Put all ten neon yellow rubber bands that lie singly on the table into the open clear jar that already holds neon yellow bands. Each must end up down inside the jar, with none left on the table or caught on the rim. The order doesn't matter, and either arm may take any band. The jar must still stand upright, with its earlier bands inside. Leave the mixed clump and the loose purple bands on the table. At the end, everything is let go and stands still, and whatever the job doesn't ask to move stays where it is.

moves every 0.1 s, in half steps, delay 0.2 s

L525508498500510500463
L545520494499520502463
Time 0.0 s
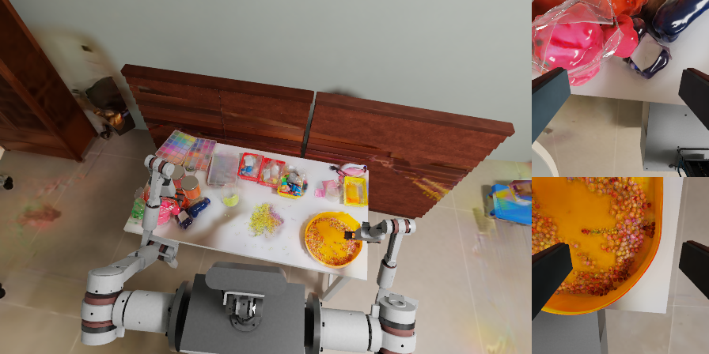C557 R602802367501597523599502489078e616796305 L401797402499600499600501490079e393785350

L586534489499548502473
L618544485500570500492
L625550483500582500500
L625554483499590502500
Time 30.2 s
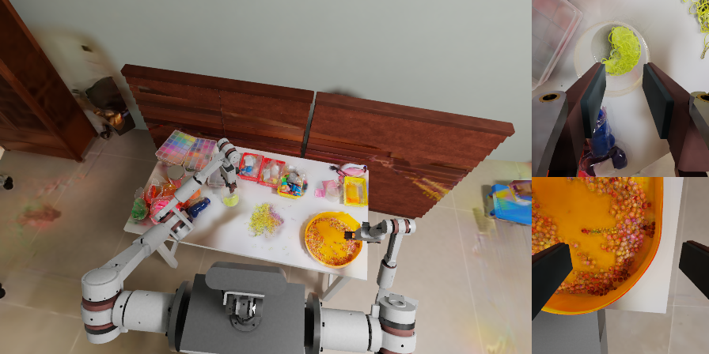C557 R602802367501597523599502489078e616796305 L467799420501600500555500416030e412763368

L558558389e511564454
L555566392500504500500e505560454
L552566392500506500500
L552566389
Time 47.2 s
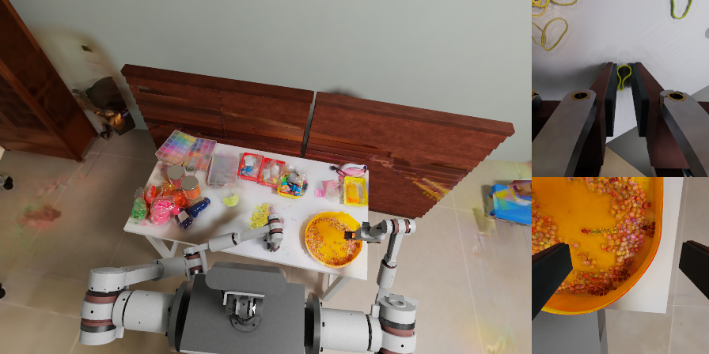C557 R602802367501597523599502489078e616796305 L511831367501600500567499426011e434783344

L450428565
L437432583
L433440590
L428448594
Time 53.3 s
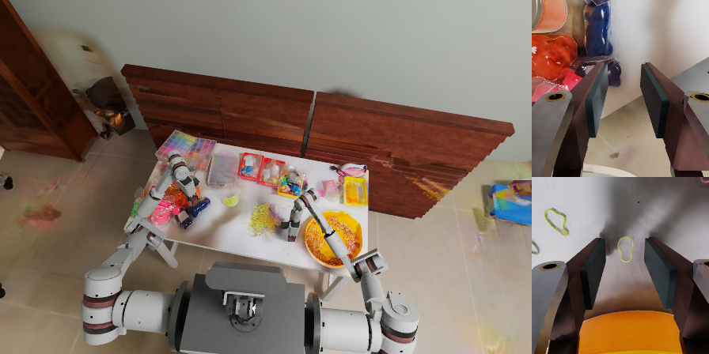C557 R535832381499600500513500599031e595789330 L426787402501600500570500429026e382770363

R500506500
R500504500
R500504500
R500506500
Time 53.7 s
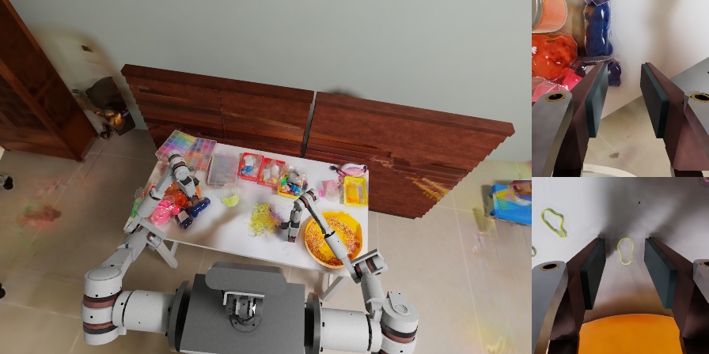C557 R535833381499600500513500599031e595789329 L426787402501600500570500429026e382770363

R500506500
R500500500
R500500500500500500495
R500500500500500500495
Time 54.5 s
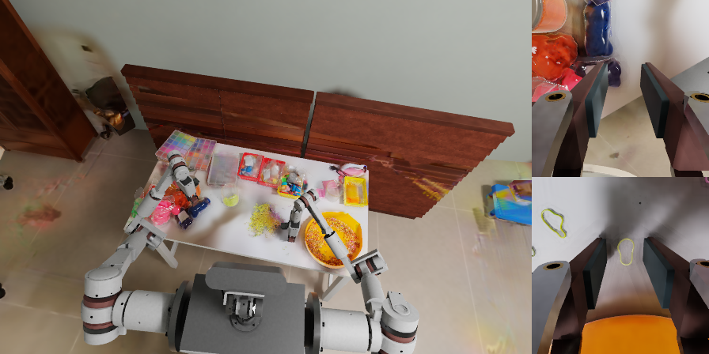C557 R535833381499600500512500599029e595789329 L426787402501600500570500429026e382770363

hold
hold
hold
R500500500500500500472
R500502500500500500472
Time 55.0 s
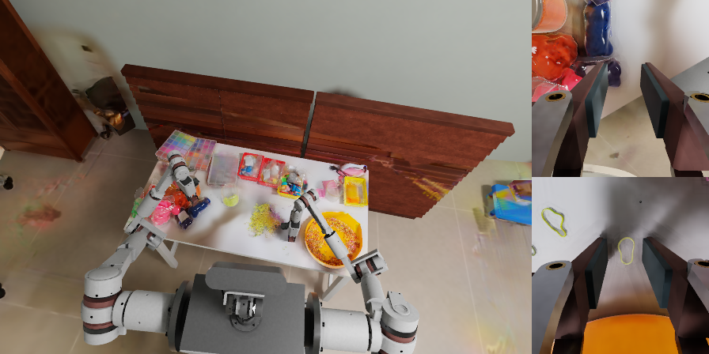C557 R535833381499600500512500599028e595789329 L426787402501600500570500429026e382770363

R500502500500500500485
R500502500500500500489
R500500500500500500489
R500500500500500500489
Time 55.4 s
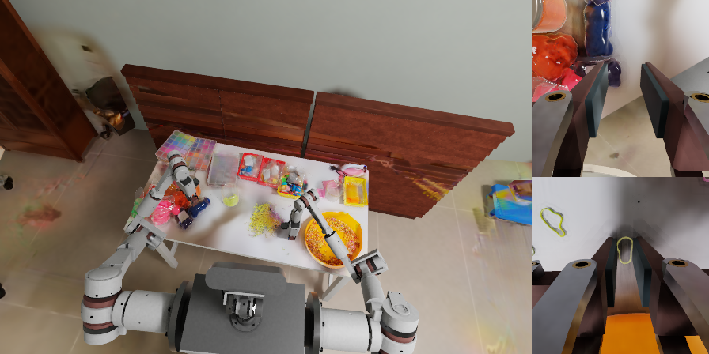C557 R535833381499600501512500599012e593788330 L426787402501600500570500429026e382770363

R485482508502504501490
R472464518502508504490
R439448540505516510490
R413436559508524512490
R398434568510528516490
R393440569511532518490
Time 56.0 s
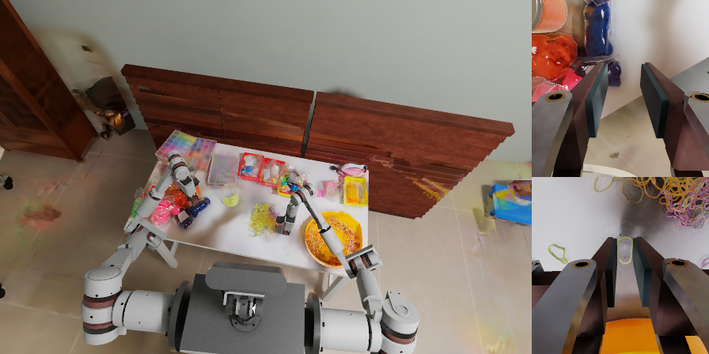C557 R524823389494600504525498597012e585785335 L426787402501600500570500429026e382770363

R392446568511534518490
R391448570510534519490
R388452570510534519490
R388456570511536518490
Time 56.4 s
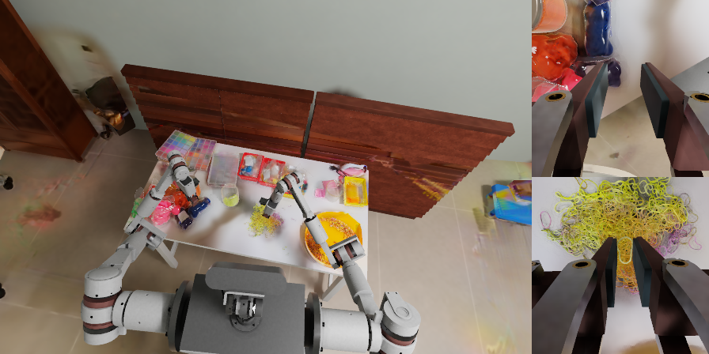C557 R501811405483597516551495586012e568777341 L426787402501600500570500429026e382770363

R388464570510534516490
R387468571510530516490
R392478565508526515490
R400488559505522512490
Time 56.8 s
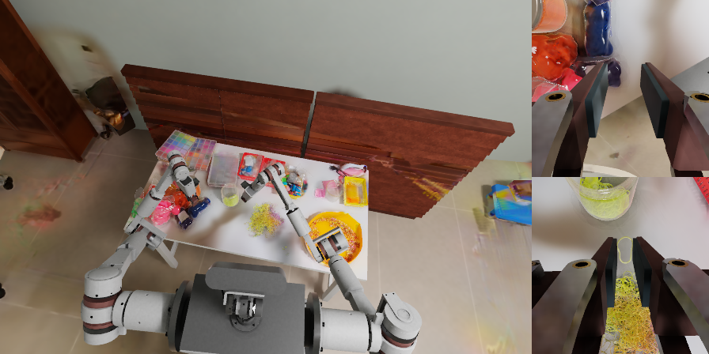C557 R477803422476593529573497568012e552768344 L426787402501600500570500429026e382770363

R428496544505514507490
R453500528503508503490
R480502514
R502498507
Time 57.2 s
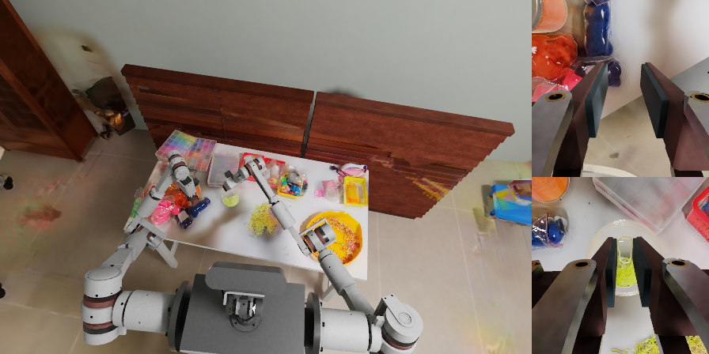C557 R459803431473590535581501559012e543758346 L426787402501600500570500429026e382770363

hold
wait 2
R498520499
R497538497
R500558497
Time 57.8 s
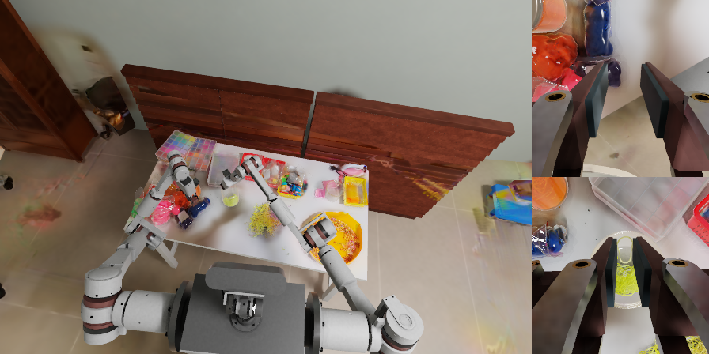C557 R459803432474590536581500559012e543756347 L426787402501600500570500429026e382770363

R501572498
R500558497
R500540497
R501520498
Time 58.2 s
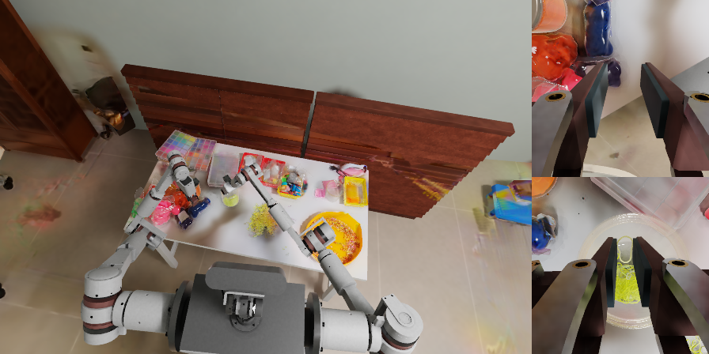C557 R459817432474590536581500558012e543760345 L426787402501600500570500429026e382770363

R501504498
hold
hold
hold
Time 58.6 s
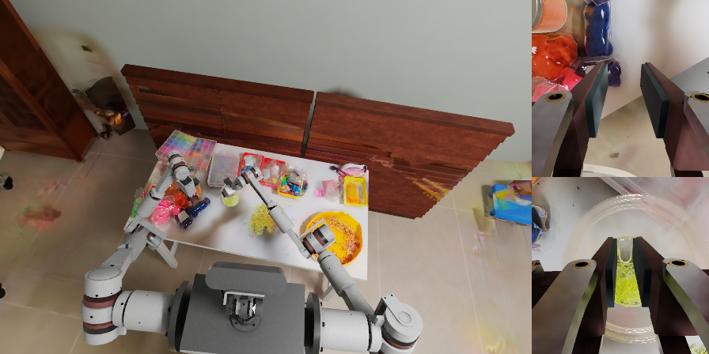C557 R459818432474590536581500558012e543761344 L426787402501600500570500429026e382770363

R500500500500498500514
R500500500500500500513
R500478500500500500511
R500454500
R507422495500494500500
R513398488498488496500
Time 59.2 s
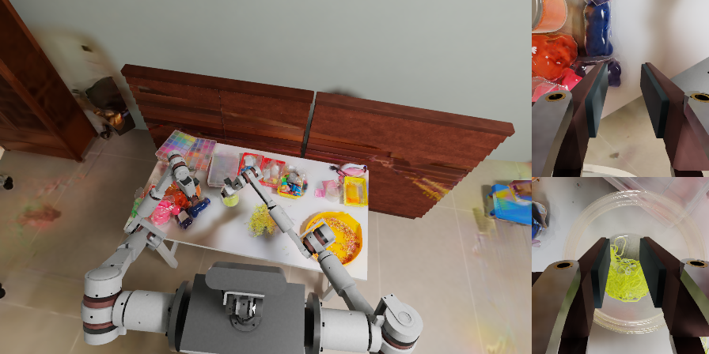C557 R460815431475590535581500559024e544760345 L426787402501600500570500429026e382770363

R545428460498480493500
R572464430498472490500
R589506418496468486500
R590524416495464485500
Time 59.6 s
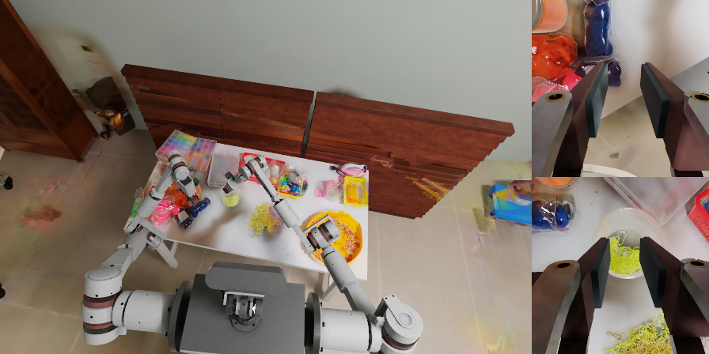C557 R469799422475592529571497571024e550761347 L426787402501600500570500429026e382770363

R591538415493460484500
R591542418493458484500
R593546416491458482500
R590546416493458484500
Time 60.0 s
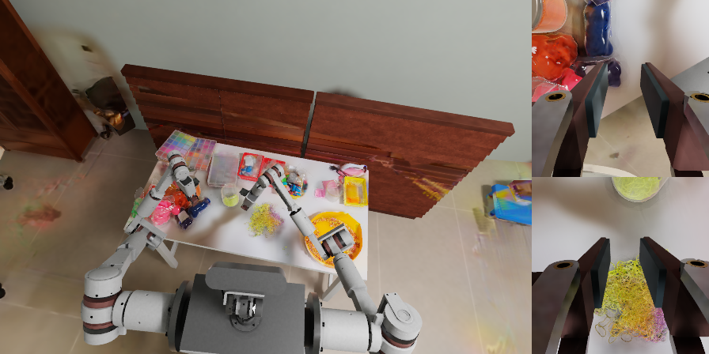C557 R488806403479596517544493589024e565772344 L426787402501600500570500429026e382770363

R590546416493458484500
R593546416494458482500e558542466
R590542416493462484500e558540463
R587540414493464486500
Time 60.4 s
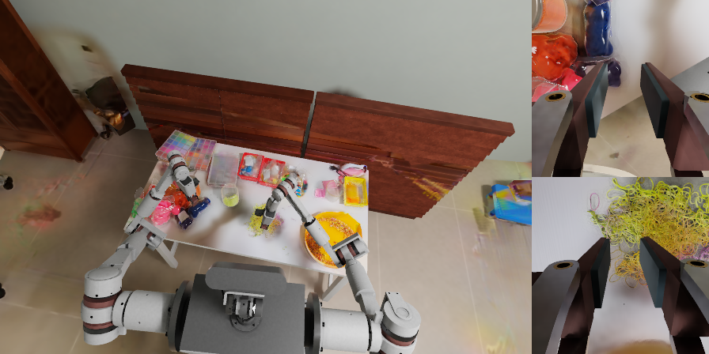C557 R508815384489599507511494599024e580781339 L426787402501600500570500429026e382770363

R587534419495468488500
R585528422495474488500
R561516444497484492500
R538506464498490496500
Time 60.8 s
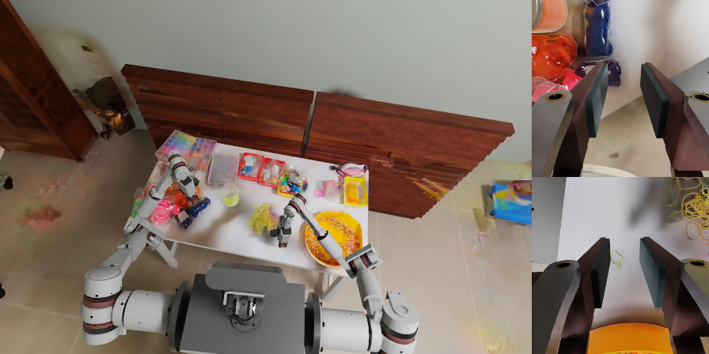C557 R526822366498600501486499599024e592787332 L426787402501600500570500429026e382770363

R517502483
R505502497
hold
hold
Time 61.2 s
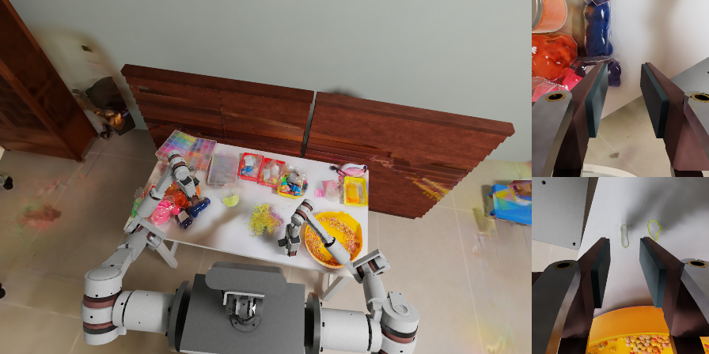C557 R532823361500600500482500598024e598789329 L426787402501600500570500429026e382770363

R499518502500496500500
R499536502500492500500
R501540498500494500500
R503536500500496500500
R503526500
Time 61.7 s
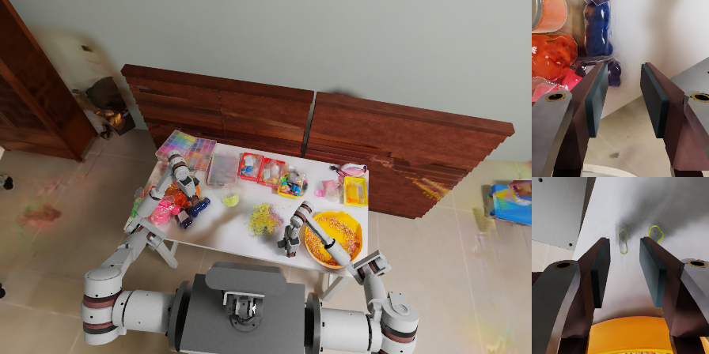C557 R531829362499600500478499597024e599790328 L426787402501600500570500429026e382770363

R501516498
R500508500
hold
hold
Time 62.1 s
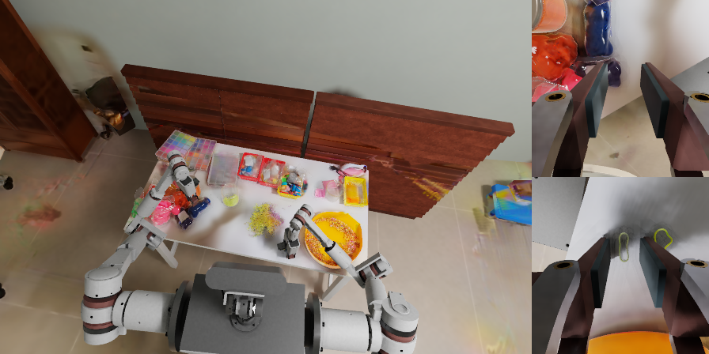C557 R531833362499600500477500597024e600791326 L426787402501600500570500429026e382770363

hold
R501500498500500500476
R501502498500500500476
R500502500500500500486
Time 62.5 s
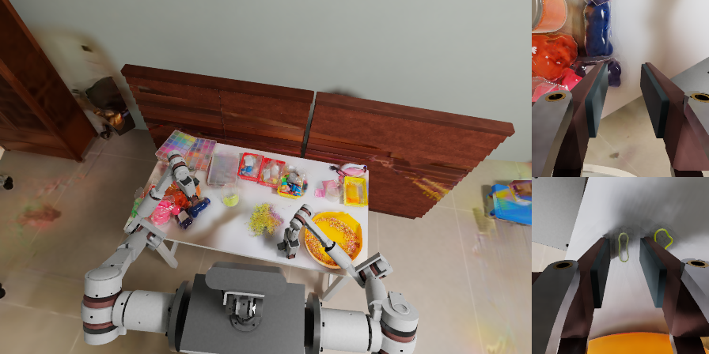C557 R531833362499600500477500597014e600791326 L426787402501600500570500429026e382770363

R500500500500500500494
R501502498500500500494
R500502500500500500494
hold
R489484509502504501494
R479468519500508503494
R451452545502520507494
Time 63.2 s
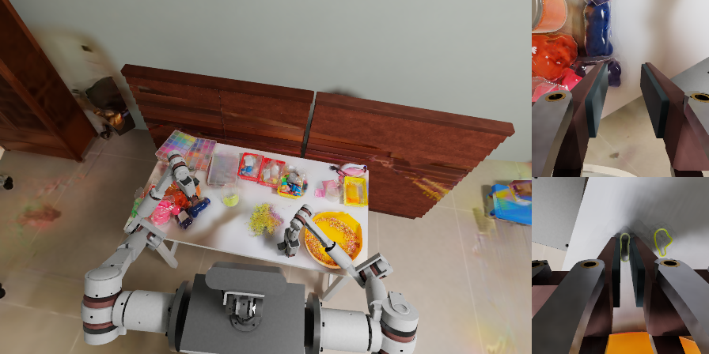C557 R530831363499600500479500598007e597790328 L426787402501600500570500429026e382770363

R426442571505530512494
R414442579507534516494
R411444582507538516494
R411448582506542518494
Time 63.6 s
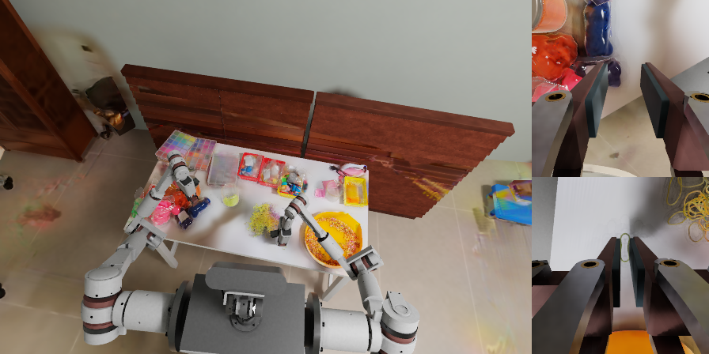C557 R515820378490599505503495600007e585785334 L426787402501600500570500429026e382770363

R409452582506544518494
R407456584506544518494
R407460584507546519494
R407462584507546519494
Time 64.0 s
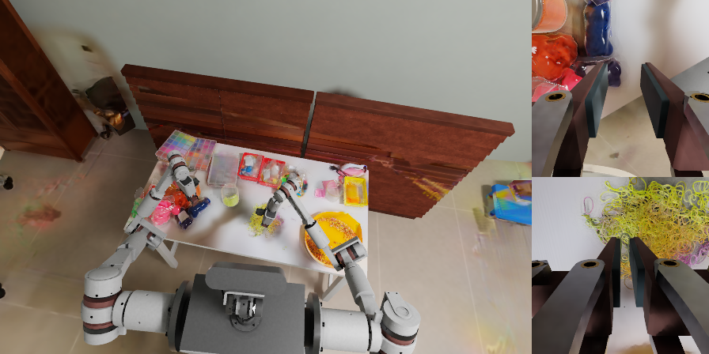C557 R498811395481597514534493594007e572779339 L426787402501600500570500429026e382770363

R407466584506542518494
R406472586505540515494
R406478586505538515494
R411484577504532514494
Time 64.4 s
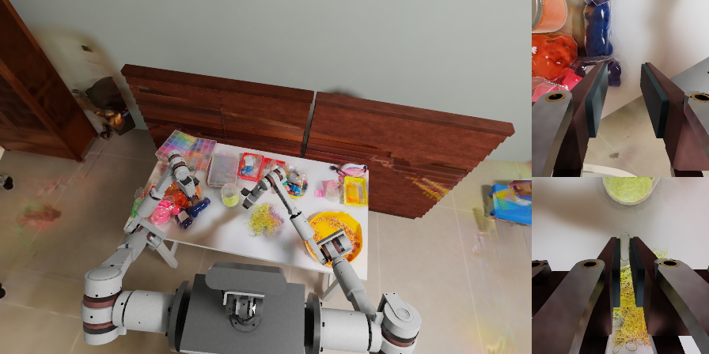C557 R478804415475593527565495576007e556771343 L426787402501600500570500429026e382770363

R421492572504528511494
R440496552503518508494
R460502529500508503494
R483500514
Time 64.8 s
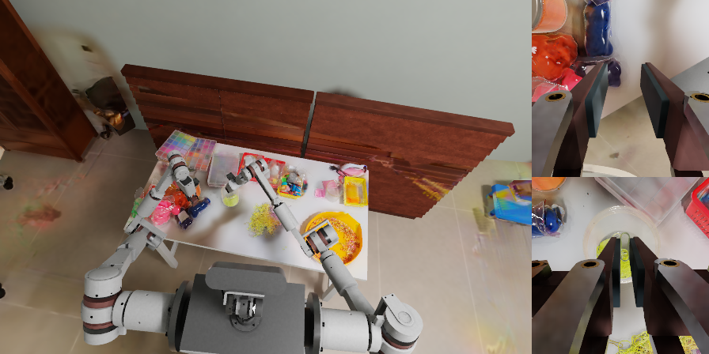C557 R461802430474590535580500560007e545760346 L426787402501600500570500429026e382770363

R501498508
hold
hold
R503520500
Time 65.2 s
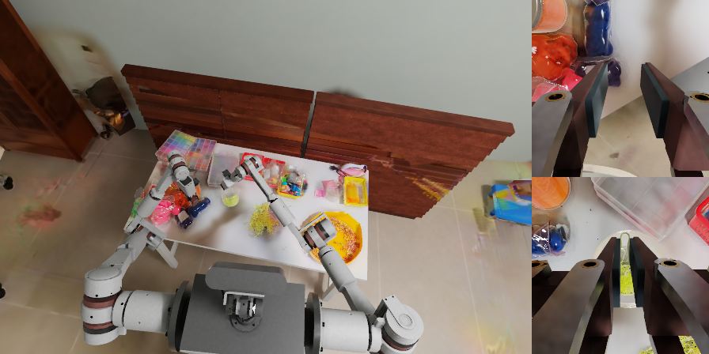C557 R459802432474590535581500559007e543756347 L426787402501600500570500429026e382770363

R506540500
R504560498
R501572498
R501558498
R501538498
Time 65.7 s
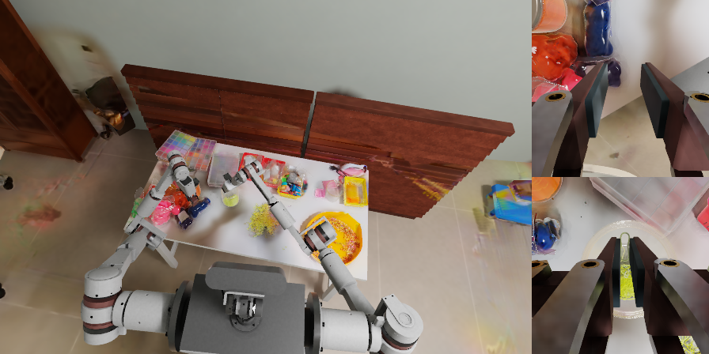C557 R460813432474590536581500559007e544760346 L426787402501600500570500429026e382770363

R501518498
R500504500
hold
hold
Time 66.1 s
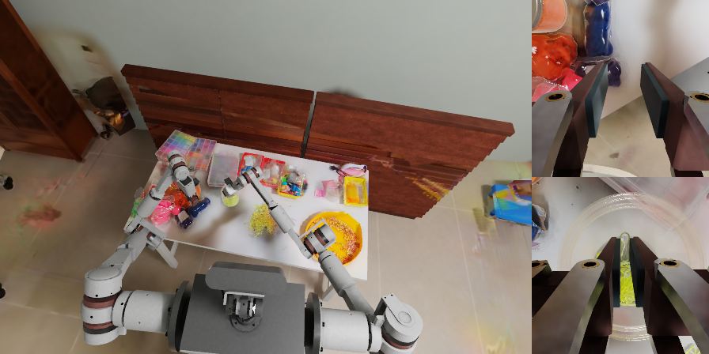C557 R460818432474590535581500559007e544762344 L426787402501600500570500429026e382770363

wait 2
R498500499500500500518
R500500500500500500518
R500474500500500500515
R500450500
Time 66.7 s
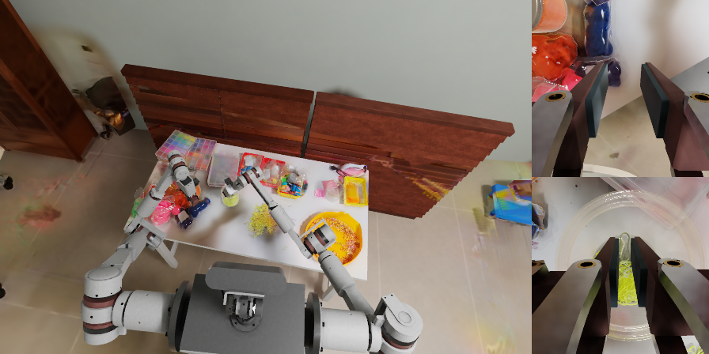C557 R460819432474590535581500559021e544761345 L426787402501600500570500429026e382770363

R509420492500492497500
R523398480500484494500
R556428453499472492500
R585470425496462486500
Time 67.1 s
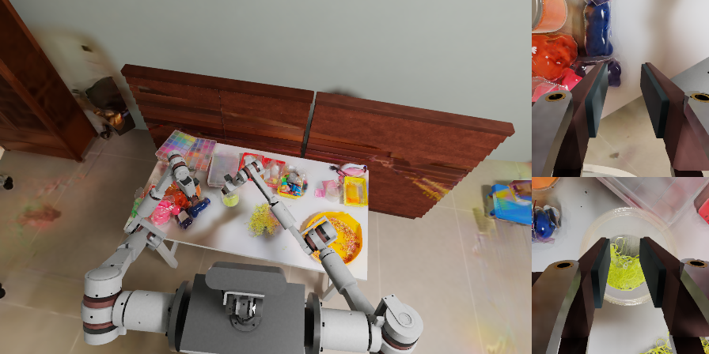C557 R463803429475591533577499564023e547760347 L426787402501600500570500429026e382770363

R600504417494458482500
R601520413494454482500
R601532413493450481500e568554482
R600538414493448481500e562548479
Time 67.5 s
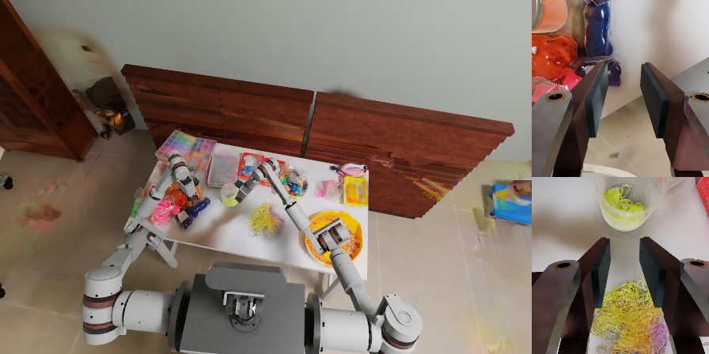C557 R482801410477595521550493586023e560767347 L426787402501600500570500429026e382770363

R597542414493448481500
R600544417493450481500
R597548417494452482500
R597550417494454482500
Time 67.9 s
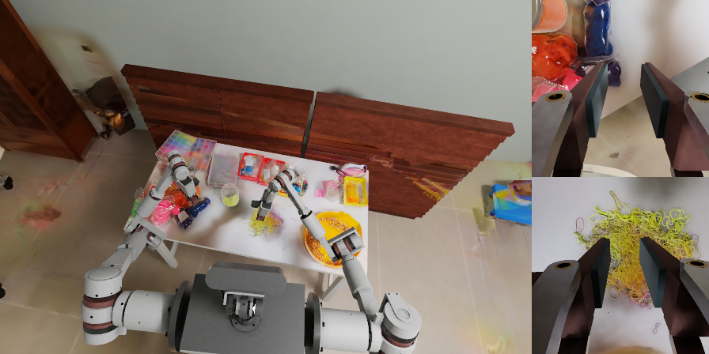C557 R506811389487599506505494600023e577777342 L426787402501600500570500429026e382770363

R592550420494460482500e559542458
R587550422495466485500e559542453
R559538443497478492500
R540526466500488494500
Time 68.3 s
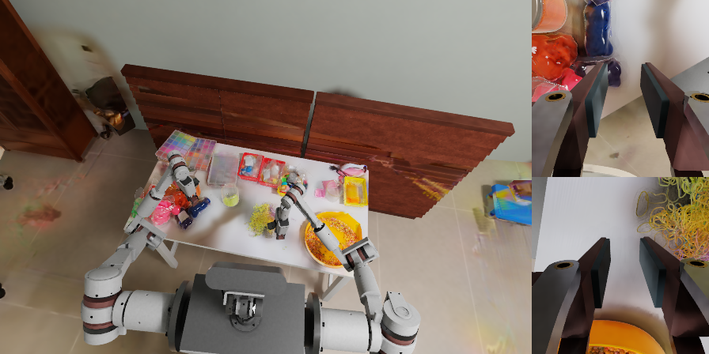C557 R523820374497600501477499597023e588783337 L426787402501600500570500429026e382770363

R520512483500494497500
R505504497
hold
hold
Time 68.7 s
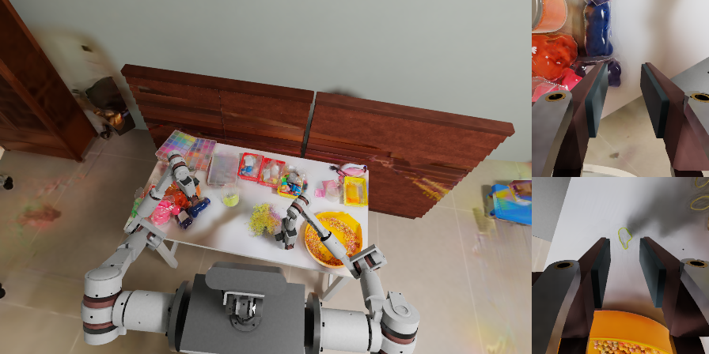C557 R528824369500600500472500596023e594787332 L426787402501600500570500429026e382770363

hold
R498518499500500500506
R497536500500500500506
R498540499
R500538497
R501526498
